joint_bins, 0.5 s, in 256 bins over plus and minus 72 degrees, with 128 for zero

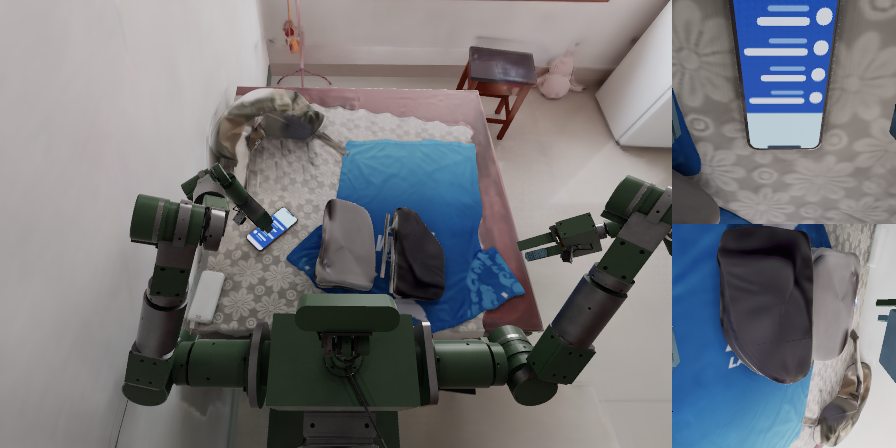R joints 55 76 -137 -102 -138 96 108, 275 -476 235, -3 79 -61, -4 61 79, 82. L joints 121 -110 -76 -107 -46 -47 79, 427 236 114, 14 -13 -98, 71 71 1, 86. Camera -115 30 1073, 48 -2 -88, 0 -100 2

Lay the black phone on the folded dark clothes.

128 128 128 128 128 128 128 244 144 136 117 128 127 152 130 255
